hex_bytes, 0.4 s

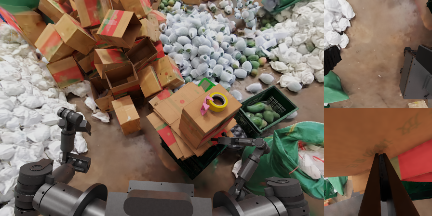R 353 1233 450, -70 65 30, 71 66 24, 0. L -524 1195 478, -1 100 0, 100 1 -5, 96. Camera 2031, 1 87 49, 100 -1 0

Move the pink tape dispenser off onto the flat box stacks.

8877E7851800800800FFF800800800800800800000
